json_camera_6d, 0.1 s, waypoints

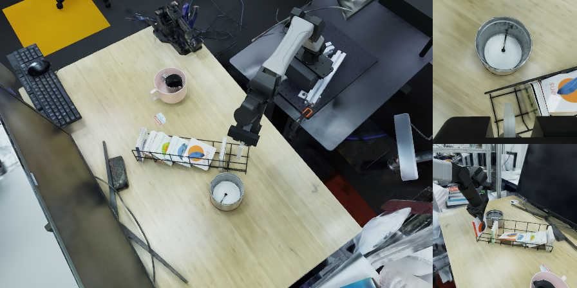R 94 -9 1242, -23 77 60, -92 -37 11, 10. Camera 1245, 0 -45 -89
{"arm": {"position": [0.094, -0.009, 1.242], "rotation": [-0.308, 0.527, -0.792, -0.923, -0.369, 0.114], "gripper": 0.010}}

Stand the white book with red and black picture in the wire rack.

{"arm": {"position": [0.088, 0.003, 1.233], "rotation": [-0.163, 0.552, -0.818, -0.976, -0.214, 0.050], "gripper": 0.000}}
